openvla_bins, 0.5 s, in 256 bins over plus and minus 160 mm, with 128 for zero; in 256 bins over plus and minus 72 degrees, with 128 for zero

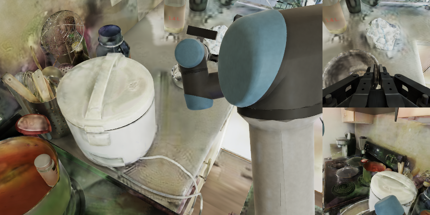R 150 -189 976, 27 -16 95, 94 27 -23, 7. Camera 905, 0 -66 -75

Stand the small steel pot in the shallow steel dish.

128 145 148 128 128 128 11
